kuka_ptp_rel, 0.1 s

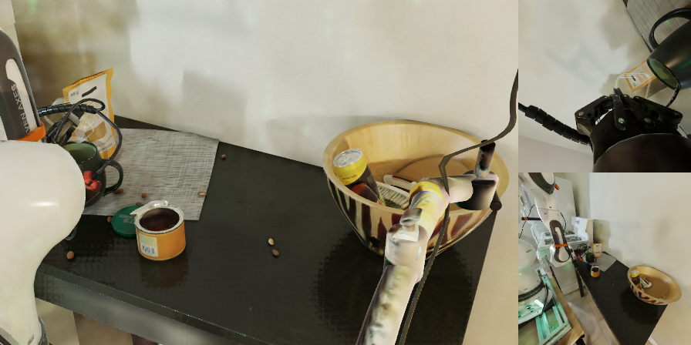R joints 28 21 9 -161 -144 77 132, 482 162 206, 99 0 15, 11 69 -72, 3. Camera -431 -441 761, 81 24 -54, 28 -96 0

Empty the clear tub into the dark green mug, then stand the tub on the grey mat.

PTP_REL {A1 -0.58, A2 -4.42, A3 0.38, A4 0.71, A5 3.42, A6 8.49, A7 -2.71}
GRIP(0.1)
